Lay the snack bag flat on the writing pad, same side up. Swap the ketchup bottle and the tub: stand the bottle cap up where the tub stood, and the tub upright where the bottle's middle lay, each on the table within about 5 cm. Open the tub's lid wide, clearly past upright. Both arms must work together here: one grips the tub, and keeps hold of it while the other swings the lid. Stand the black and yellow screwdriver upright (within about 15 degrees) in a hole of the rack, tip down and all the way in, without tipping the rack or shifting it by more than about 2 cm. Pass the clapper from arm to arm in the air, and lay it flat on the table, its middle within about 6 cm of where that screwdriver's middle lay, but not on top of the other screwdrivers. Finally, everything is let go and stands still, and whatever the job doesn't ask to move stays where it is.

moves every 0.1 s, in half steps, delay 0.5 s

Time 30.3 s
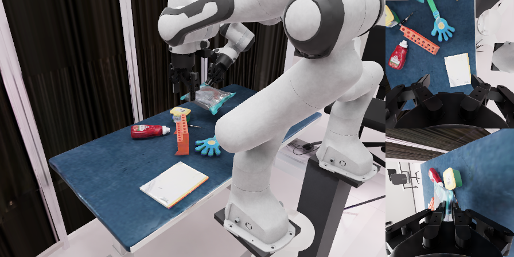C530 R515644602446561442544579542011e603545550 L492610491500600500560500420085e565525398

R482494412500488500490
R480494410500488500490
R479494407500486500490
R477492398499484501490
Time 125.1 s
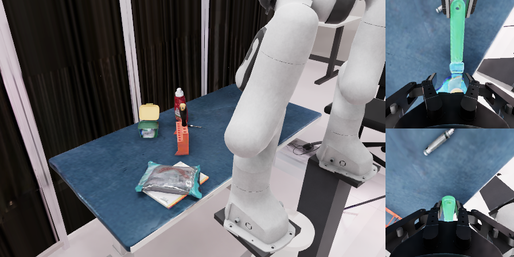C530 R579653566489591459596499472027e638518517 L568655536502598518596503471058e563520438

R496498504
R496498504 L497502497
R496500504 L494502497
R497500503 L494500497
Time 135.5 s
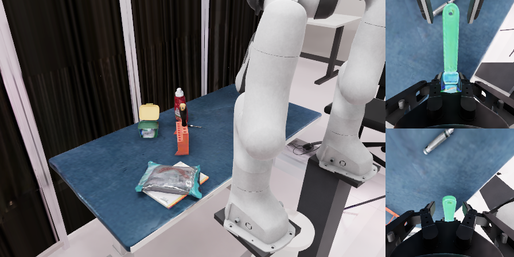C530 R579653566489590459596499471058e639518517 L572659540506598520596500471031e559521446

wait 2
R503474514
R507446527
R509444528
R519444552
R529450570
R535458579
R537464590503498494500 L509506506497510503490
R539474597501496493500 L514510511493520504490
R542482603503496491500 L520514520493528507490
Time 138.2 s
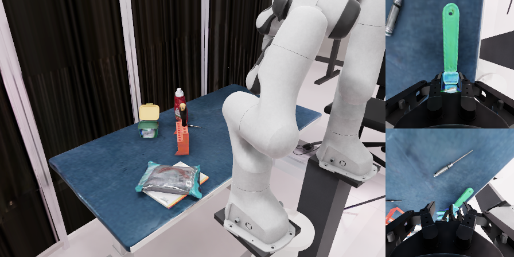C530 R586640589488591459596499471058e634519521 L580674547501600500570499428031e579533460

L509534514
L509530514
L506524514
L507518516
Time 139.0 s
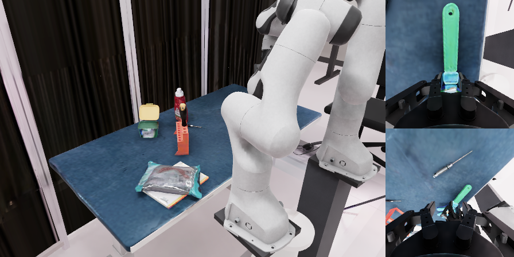C530 R586640589489591459596499472058e634519521 L581679547501600498570498428031e582537463

L501510510
L500506506
hold
hold
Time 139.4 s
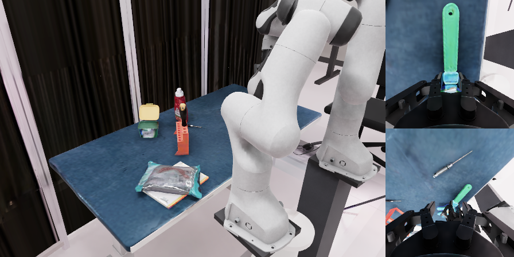C530 R586640589489591459596499472058e634519521 L581680547501600499569498428031e583538463

hold
L501496499
L501496499
L501496499
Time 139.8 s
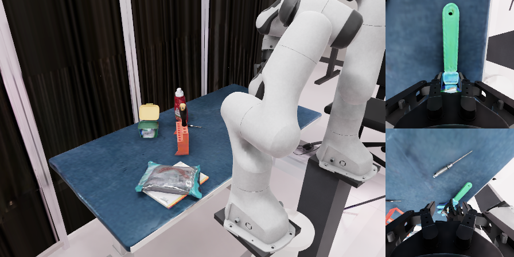C530 R586640589489591459596499472058e634519521 L582681549501600500568499427031e584539464

L501496499
L501496499
L500496497
L500496497
L500496497499500499515
L500496497499500499515
L500496497499500499515
L500498497499500499509
hold
L499500496
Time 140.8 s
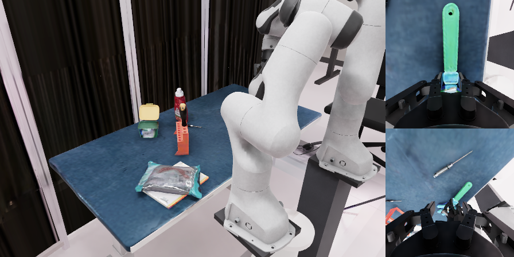C530 R586639589489591459596499472058e634519521 L582681549501600500568500427031e584539464

L499502496
L500502494
L500502494
L500502494
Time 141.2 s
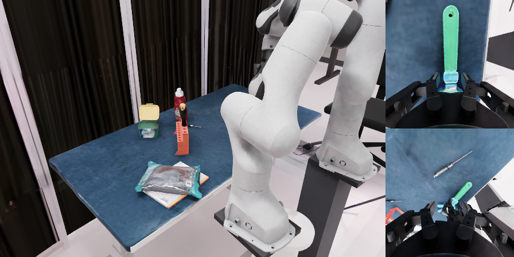C530 R586639589489591459596499472058e634519521 L582681549501600500568499427046e584539464

L500500497
L500466497
L499432499
L499388499
L501358496
L504388490
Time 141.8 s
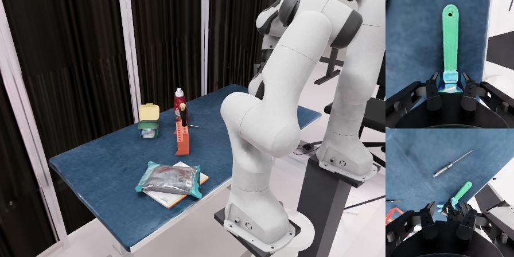C530 R586639589489591459596499472058e634519521 L582681549501600499568499427046e584538464

L507432484
L504476482
L498498484
L497504489500496506500
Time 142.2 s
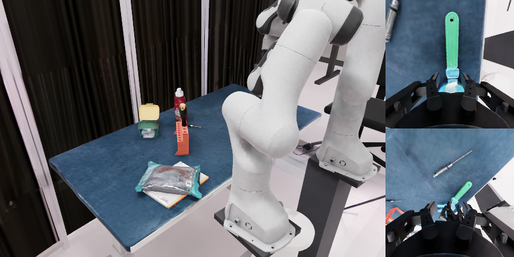C530 R586639589489591459596499472058e635519521 L581669551501600500567499426046e581534460

L499500496503498506500
L500498503
L499496507
L497498509
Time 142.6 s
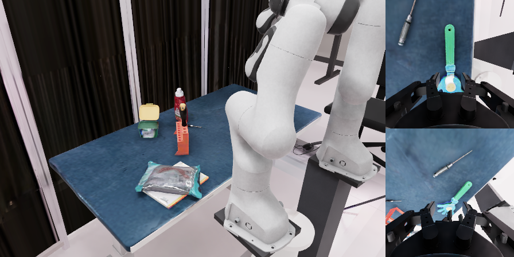C530 R586639589489591459596499472058e635519521 L582661549504600499568497426046e575529455

L497498509
L497500506
hold
hold
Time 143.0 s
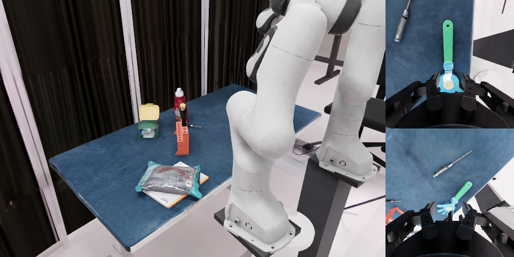C530 R586639589489591459596499472058e635519521 L582661548501600499568498427046e575529454

hold
hold
hold
hold
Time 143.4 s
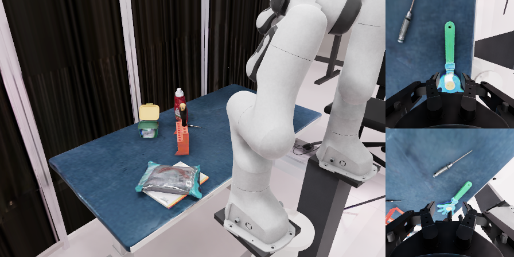C530 R586639589489591459596499472058e635519521 L582661549501600500568499427046e575529454

hold
hold
hold
hold
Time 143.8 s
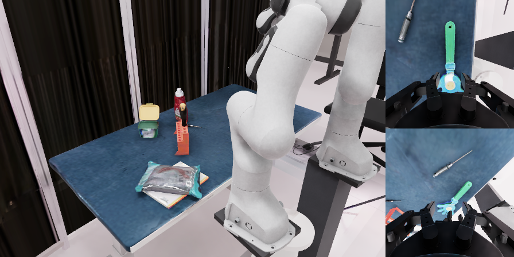C530 R586639589489591459596499472058e635519521 L582661549501600500568500427046e575529454

hold
hold
hold
hold
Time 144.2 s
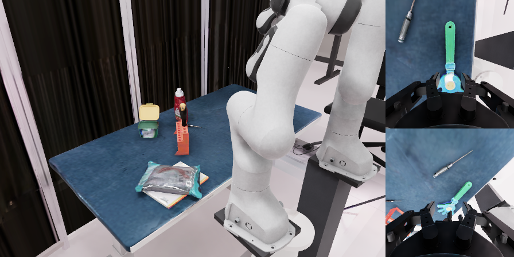C530 R586639589489591459596499472058e635519521 L582661549501600500568500427046e575529454

done
